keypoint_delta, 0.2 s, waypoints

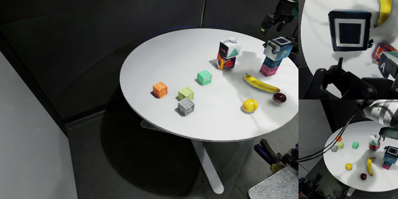R 541 446 824, -6 98 19, -95 0 -31, 88. Camera 657, -6 72 69, 100 9 0

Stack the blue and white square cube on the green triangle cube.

R519491478505500504496501501
